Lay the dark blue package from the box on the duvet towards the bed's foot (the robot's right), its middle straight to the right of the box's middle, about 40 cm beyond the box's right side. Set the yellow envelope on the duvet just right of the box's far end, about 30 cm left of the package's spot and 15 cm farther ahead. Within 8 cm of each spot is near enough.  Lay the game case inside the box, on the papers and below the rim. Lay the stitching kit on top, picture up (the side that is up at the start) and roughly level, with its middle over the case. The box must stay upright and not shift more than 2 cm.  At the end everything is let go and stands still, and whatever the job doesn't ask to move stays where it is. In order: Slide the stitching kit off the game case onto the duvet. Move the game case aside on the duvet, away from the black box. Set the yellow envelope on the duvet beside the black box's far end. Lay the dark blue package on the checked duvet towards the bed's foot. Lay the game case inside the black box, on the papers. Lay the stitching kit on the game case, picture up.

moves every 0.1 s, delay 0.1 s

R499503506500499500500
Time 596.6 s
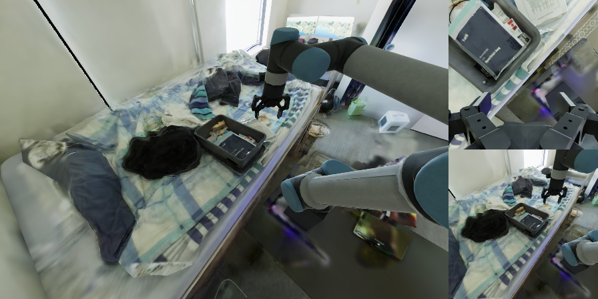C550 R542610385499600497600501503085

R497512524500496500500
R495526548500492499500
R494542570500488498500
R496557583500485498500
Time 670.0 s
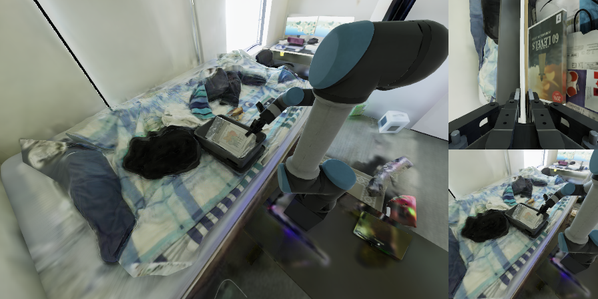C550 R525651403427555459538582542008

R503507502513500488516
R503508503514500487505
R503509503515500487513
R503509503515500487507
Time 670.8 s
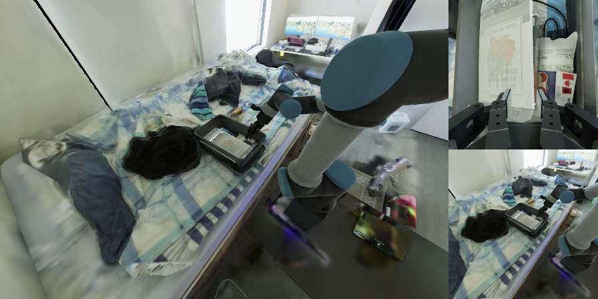C550 R527657405448584484558549565034

R504504504506500494500
R505502505503500498500
R505499505
R504497505
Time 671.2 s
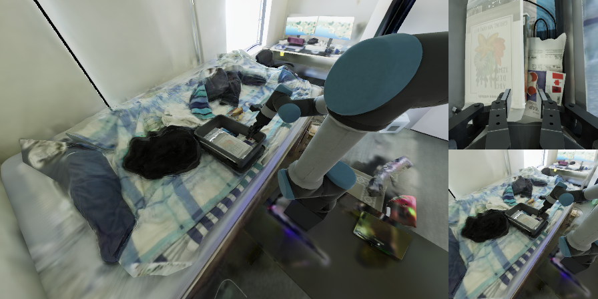C550 R529658407454588490561540569034

R505485504
R507473504
R507459504
R506454505
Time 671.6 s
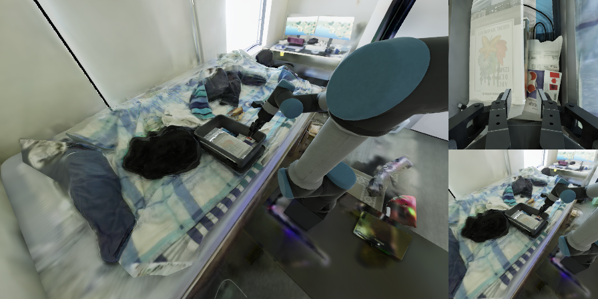C550 R531652408454588490561540569034

R505449506
R504448506
R503467504
R501486503
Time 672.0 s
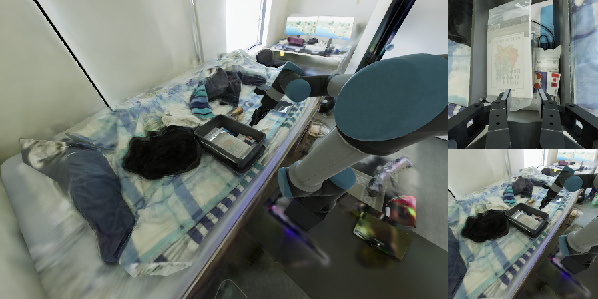C550 R532635409453588490561540569034

hold
hold
hold
hold
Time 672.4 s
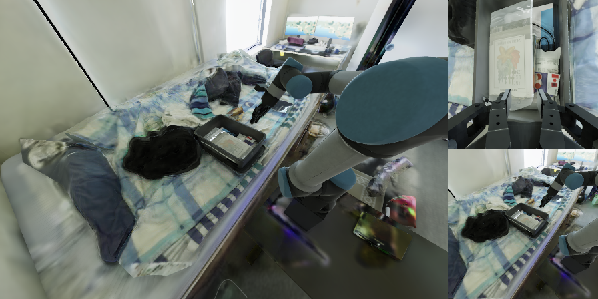C550 R532633409453588490561540569034

hold
hold
hold
hold
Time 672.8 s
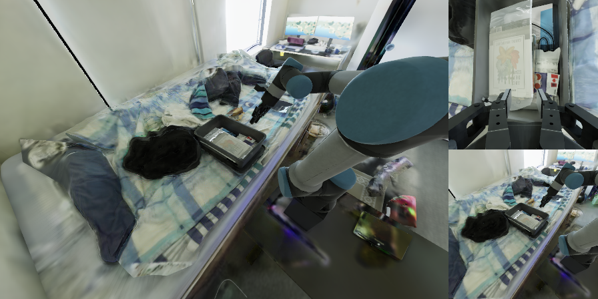C550 R532633410454588490561540569034

hold
hold
hold
hold
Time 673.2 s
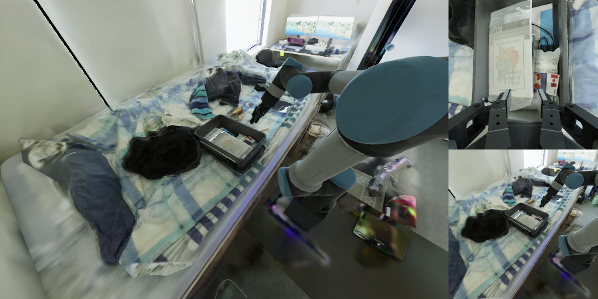C550 R532633410454588490561540569034

done
